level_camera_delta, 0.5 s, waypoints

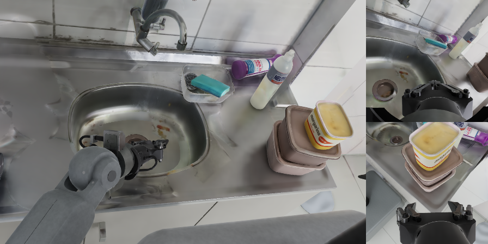R 712 672 440, -36 88 32, 57 -6 82, 80. L 173 768 488, 60 46 66, 77 -55 -32, 0. Camera 849, 22 79 57, 96 -27 0

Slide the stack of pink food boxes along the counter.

R506584584496454500501 L691514516492492454500
